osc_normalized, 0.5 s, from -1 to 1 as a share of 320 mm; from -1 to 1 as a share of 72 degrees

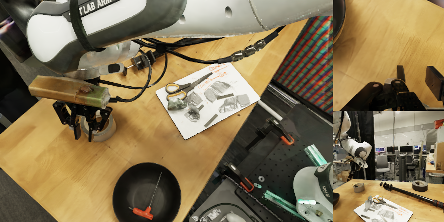R 509 433 122, -34 46 -82, 74 67 7, 27. Camera 220 401 656, 35 -29 -89, -64 -77 0

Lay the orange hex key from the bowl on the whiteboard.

[-0.417, -0.001, -0.032, -0.290, -0.186, -0.128, 0.34]
